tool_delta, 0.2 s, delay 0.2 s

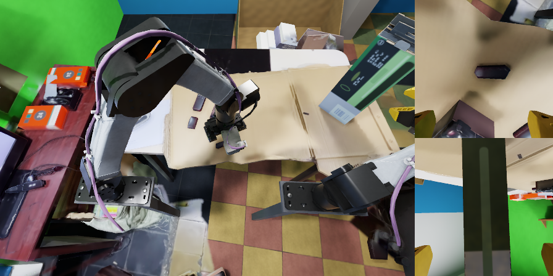R 597 538 364, -59 50 64, -74 -1 -68, 93. L 40 631 307, 4 100 3, -94 4 -35, 76. Camera 737, -3 91 42, 100 4 0

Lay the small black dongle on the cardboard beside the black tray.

R500500500500500500501 L508533450494502500501
